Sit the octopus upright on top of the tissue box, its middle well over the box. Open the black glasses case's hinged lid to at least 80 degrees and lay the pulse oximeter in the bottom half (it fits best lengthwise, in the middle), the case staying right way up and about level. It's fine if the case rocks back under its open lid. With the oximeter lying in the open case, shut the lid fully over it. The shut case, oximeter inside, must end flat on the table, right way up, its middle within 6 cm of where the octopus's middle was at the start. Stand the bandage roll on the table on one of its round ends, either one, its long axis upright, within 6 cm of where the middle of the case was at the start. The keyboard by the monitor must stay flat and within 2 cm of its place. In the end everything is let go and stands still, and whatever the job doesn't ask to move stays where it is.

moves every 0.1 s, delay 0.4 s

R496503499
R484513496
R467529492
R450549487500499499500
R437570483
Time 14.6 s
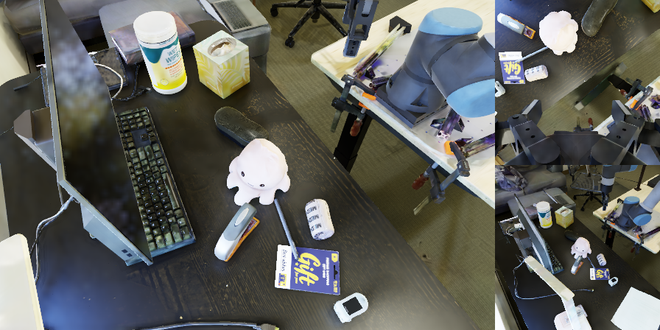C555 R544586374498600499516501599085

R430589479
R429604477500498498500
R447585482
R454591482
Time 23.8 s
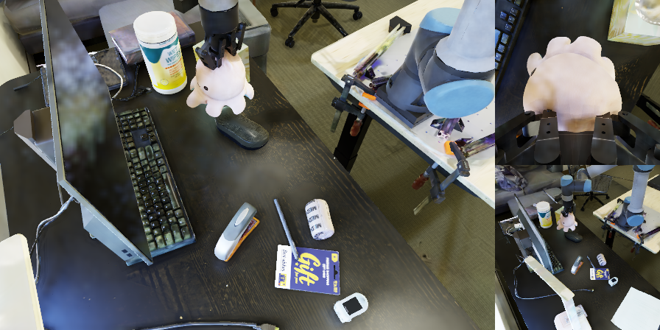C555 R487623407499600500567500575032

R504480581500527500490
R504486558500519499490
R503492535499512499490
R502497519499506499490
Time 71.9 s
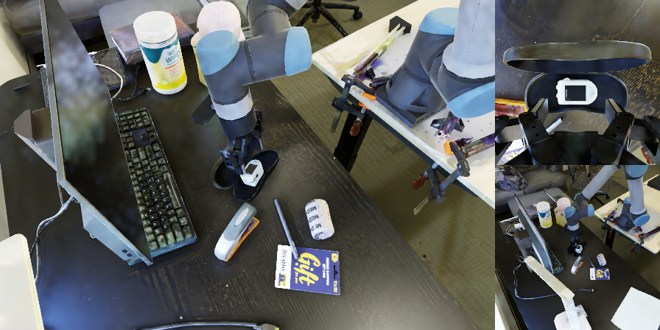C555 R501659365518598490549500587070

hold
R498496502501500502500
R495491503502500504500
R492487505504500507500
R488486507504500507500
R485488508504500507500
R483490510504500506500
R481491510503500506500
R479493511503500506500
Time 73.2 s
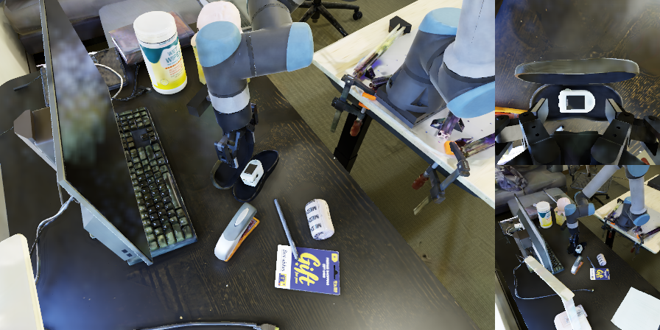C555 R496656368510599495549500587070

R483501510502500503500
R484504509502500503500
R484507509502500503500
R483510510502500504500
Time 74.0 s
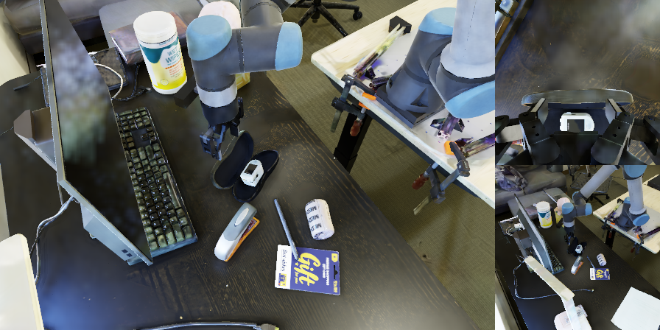C555 R487655373503600499549500587070

R488520507
R490522506
R493523505
R494524504
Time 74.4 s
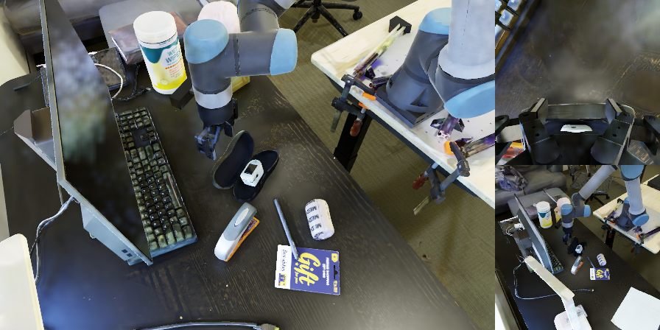C555 R483658375500600500549500587070

R496519502
R500517500
R503515498
R507511496
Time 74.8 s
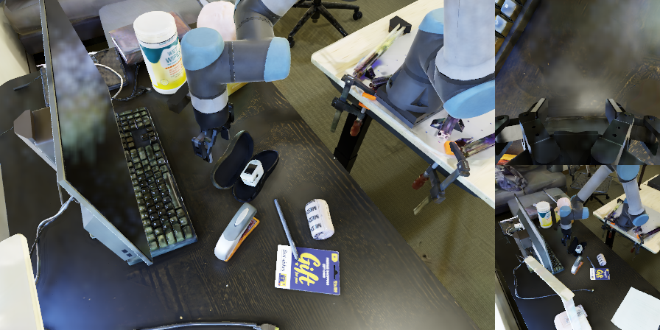C555 R481663376500600500549500587070

R511508495
R513500494
R513494493
R514489493
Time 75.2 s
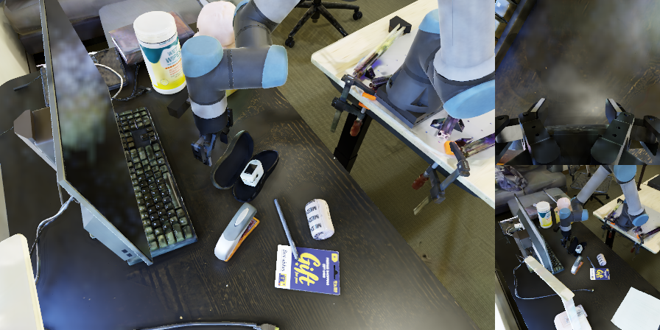C555 R480667377500600500549500587070

R514485493
R515483492
R516482491
R513486493
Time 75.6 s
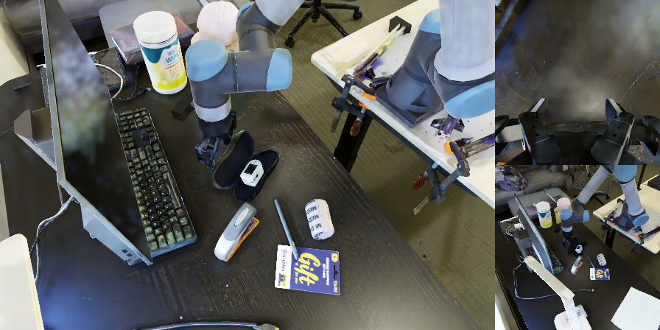C555 R482668376500600500549500587070

R515486492
R516487491
R513490493
R515490492
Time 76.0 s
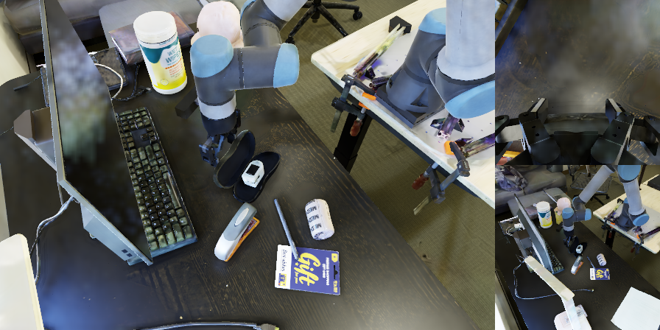C555 R485664374500600500549500587070

R517490491
R514493492
R516494491
R517495491
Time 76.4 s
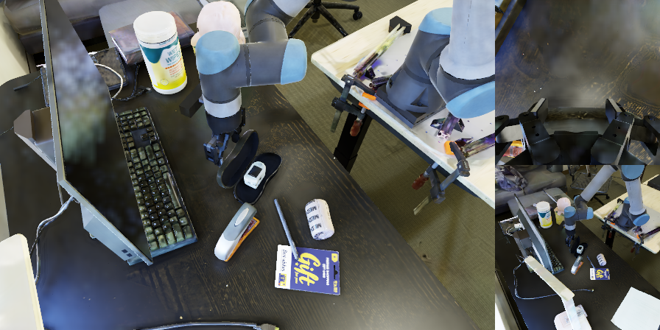C555 R488661372500600500549500587070

R519497490
R520499489
R520502490
R519504490
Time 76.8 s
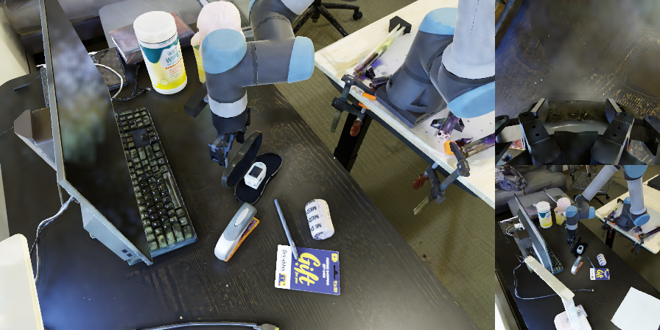C555 R491660370500600500549500587070

R519506490
R518508490
R519507489
R520507489
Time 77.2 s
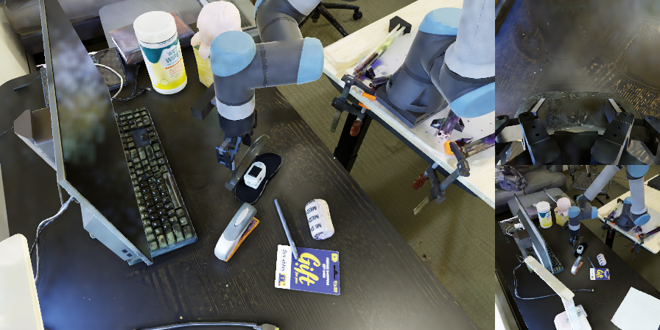C555 R495659368500600500549500587070

R521506488
R518504490
R514497492500500500515
R511489494500500500515
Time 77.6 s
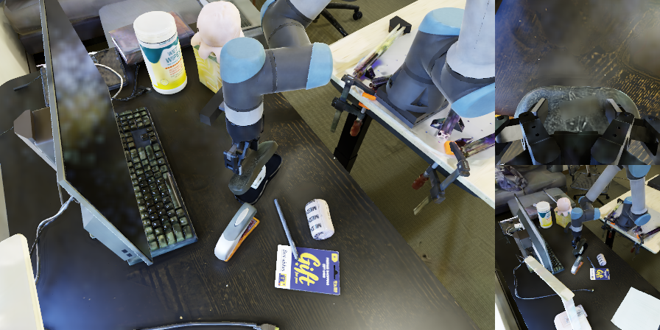C555 R499661366500600500549500587070

R509483495500500500515
R508481496500500500515
R507479497500500500506
R505477498
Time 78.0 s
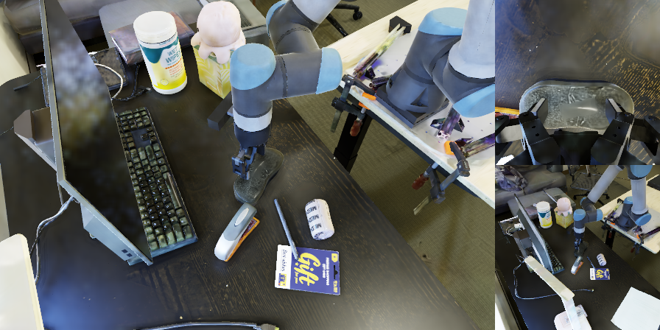C555 R503662364500600500549500587070

R503476498
R502474499
R501474499
R501479499
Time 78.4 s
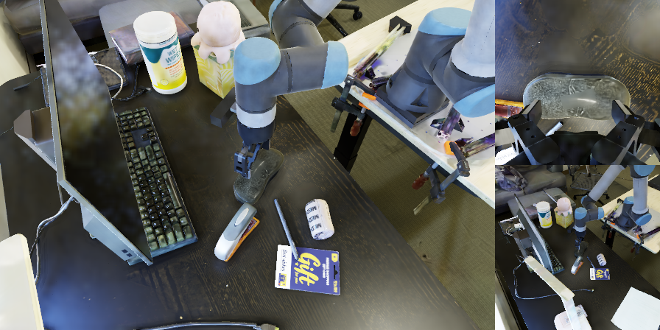C555 R505658363500600500549500587085

R501485499
R501491499
R501495499
R501497499
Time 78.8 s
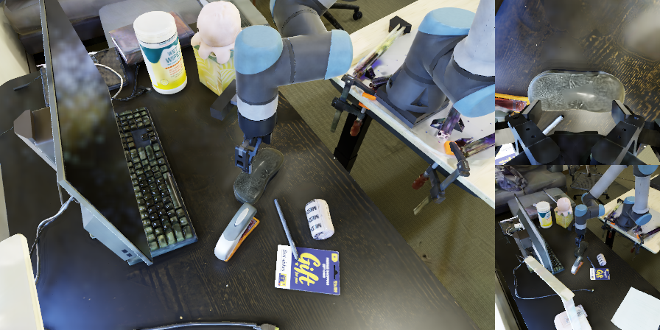C555 R505653363500600500549500587085

R500498499
hold
hold
hold
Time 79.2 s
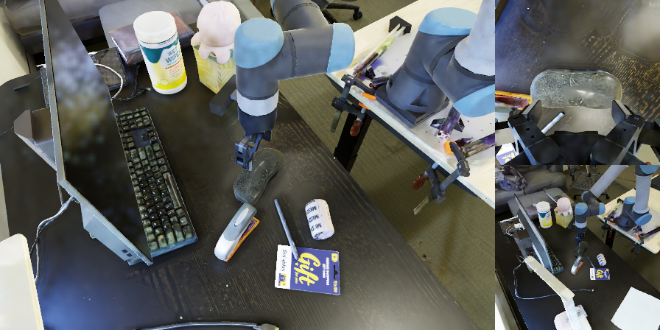C555 R505650363500600500549500587085

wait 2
R503504499499502499500
R511513495494508497500
R522525489487516494500
R536537481479526491500
R549544474472536486500
R559545467467543482500
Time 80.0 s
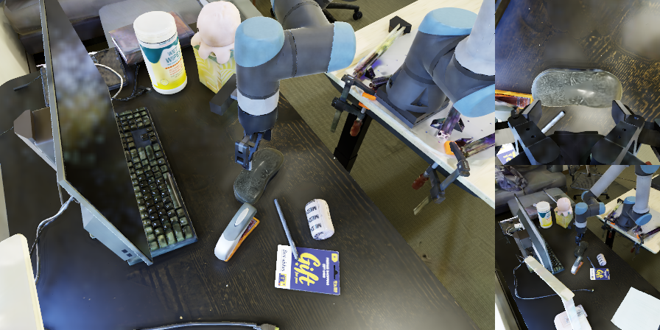C555 R505650362500600499550500587085

R566538462463548478500
R568527459462550475500
R566514459462548473500
R559503462465544473500
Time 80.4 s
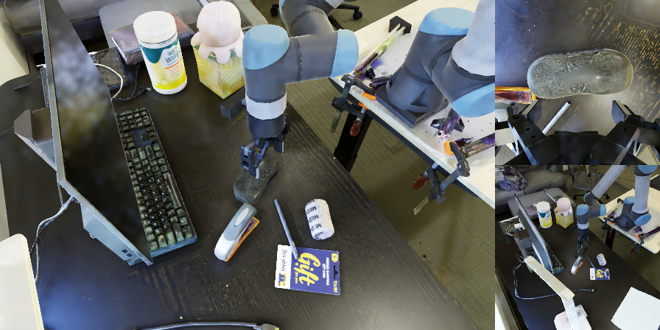C555 R512657358505599484565509575085

R550495468469537476500
R537492477477527481500
R524493485484518487500
R515495492491510492500
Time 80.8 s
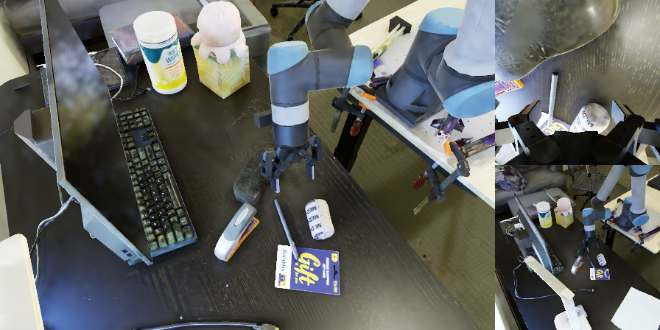C555 R528664348509587451591512539085

R508498496495505496500
R505500498498503498500
R503501500
R502501500
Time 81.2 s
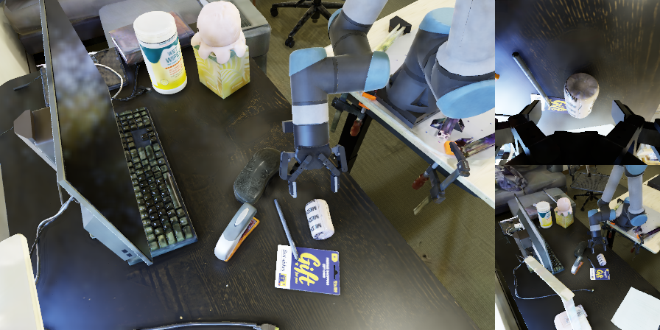C555 R537663342508574433599503515085

R502501501
R501501500
hold
hold
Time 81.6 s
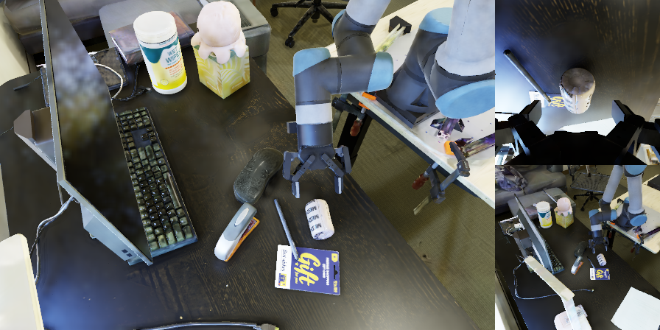C555 R539662341507571430599501510085

hold
hold
R500504496
R500508492
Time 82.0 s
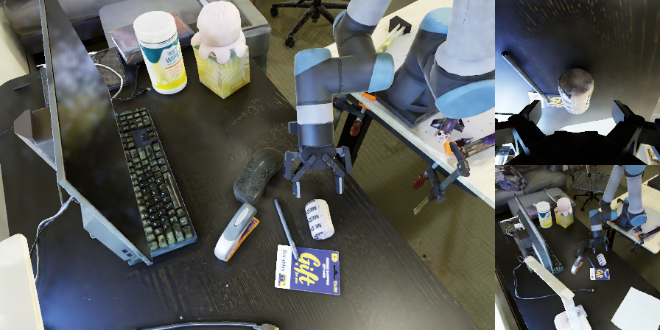C555 R539663341507571430600500509085

R500512488
R501515485
R501516483
R501517482
R501516482
R500515484500501500500
R500514485
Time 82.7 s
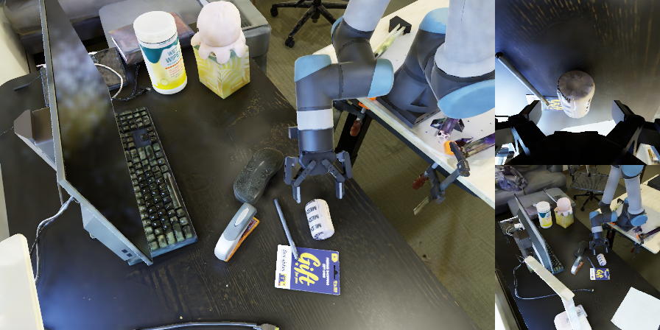C555 R539665339507571430600500509085

R500513486
R500509489
R500507491
R500505493
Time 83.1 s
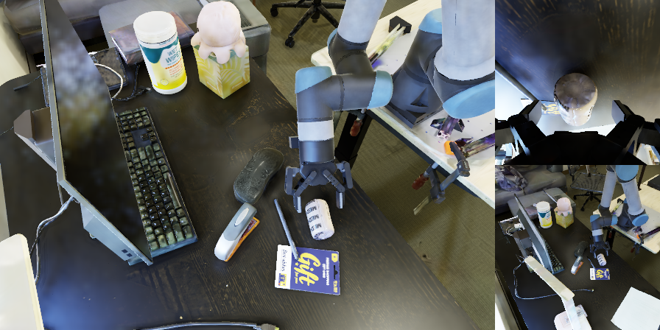C555 R540669335507571430600500509085

R500503495
R500502497
R500501498500500500460
R500501499500500500460
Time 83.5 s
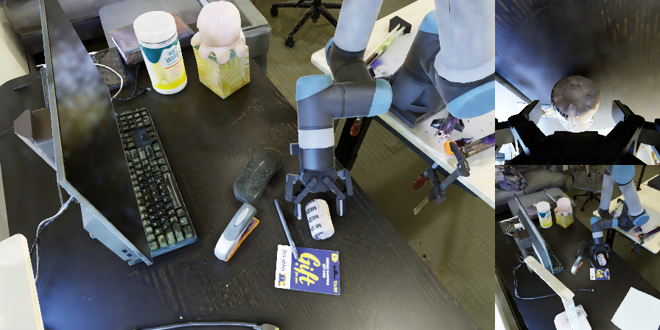C555 R540672332506571430600500508085

R499500499500500500460
hold
R499500500500500500460
R500500500500500500460
